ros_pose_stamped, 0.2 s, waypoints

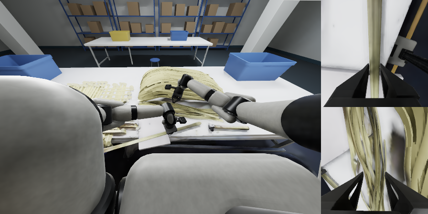R 621 -54 103, 8 25 -97, 94 -33 -1, 54. L 385 -11 18, 6 -16 -98, -96 -29 -1, 28. Base. Camera 66 62 586, 70 0 -71, 0 -100 0
right_pose: {position: {x: 0.6214, y: -0.0540, z: 0.1033}, orientation: {x: -0.808, y: -0.574, z: -0.106, w: 0.079}}
right_gripper: {position: 0.0542}
left_pose: {position: {x: 0.3847, y: -0.0108, z: 0.0181}, orientation: {x: 0.801, y: -0.593, z: 0.073, w: 0.048}}
left_gripper: {position: 0.0278}
base: {forward: 0.0000, left: 0.0000, turn_left: 0.000}

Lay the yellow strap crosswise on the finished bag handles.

right_pose: {position: {x: 0.6214, y: -0.0542, z: 0.1031}, orientation: {x: -0.808, y: -0.575, z: -0.105, w: 0.080}}
right_gripper: {position: 0.0548}
left_pose: {position: {x: 0.3748, y: -0.0178, z: 0.0331}, orientation: {x: 0.797, y: -0.597, z: 0.068, w: 0.059}}
left_gripper: {position: 0.0000}
